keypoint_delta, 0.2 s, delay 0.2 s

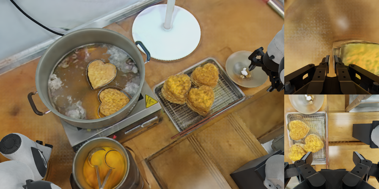R 404 756 384, 3 100 -3, 50 -4 -87, 85. L -450 1109 174, -10 99 2, -18 0 -98, 11. Camera 1182, 0 92 40, 100 0 0

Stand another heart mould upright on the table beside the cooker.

L503399496509501488497499514
